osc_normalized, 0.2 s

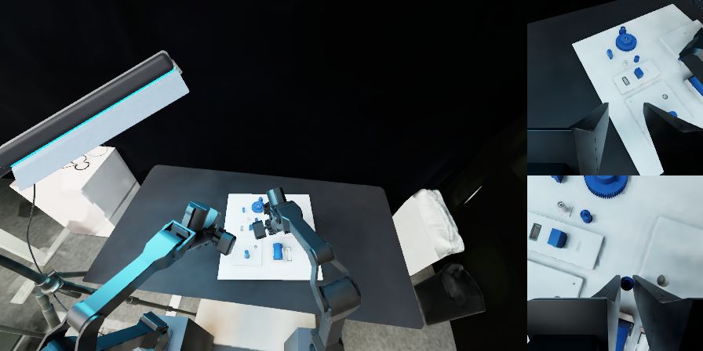R 383 -89 69, 33 14 -93, 39 -92 0, 9. L 309 105 164, 60 -28 -75, -42 -91 0, 34. Camera -44 -67 861, 66 4 -75, 7 -100 1

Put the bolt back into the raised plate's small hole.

[0.038, -0.039, 0.003, 0.000, 0.015, -0.032, 1.00, -0.013, -0.042, -0.035, 0.001, -0.001, -0.027, 0.21]
